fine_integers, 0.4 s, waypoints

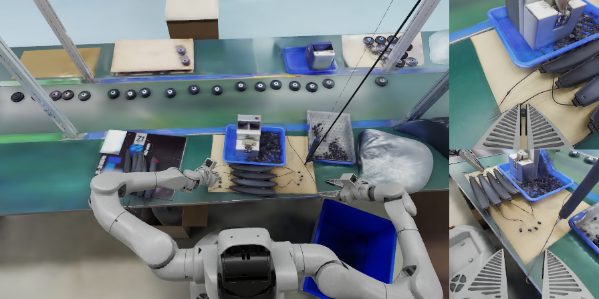R 364 -428 100, 40 49 -77, 77 -64 0, 69. L 495 88 22, 44 -31 -84, -57 -82 0, 9. Camera -95 39 1341, 49 0 -87, -4 -100 -2
36389,-42795,10034,-24628,-11480,-8756,6891,49472,8826,2198,27362,-8503,8010,863

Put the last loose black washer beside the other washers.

36311,-42748,9980,-24665,-11447,-8814,6960,49726,8653,2016,27324,-8440,8077,799
